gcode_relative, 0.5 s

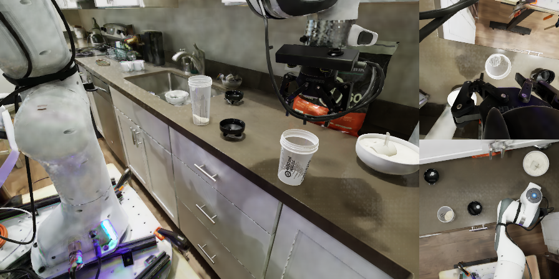R 465 -274 179, 1 -1 -100, -16 99 -1, 88. Camera -24 -487 410, 55 66 -51, 76 -64 0

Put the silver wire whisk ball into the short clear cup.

G91 G1 X0.1 Y0.7 Z27.3 A-0.2 B-0.1 C-0.4 S88.2
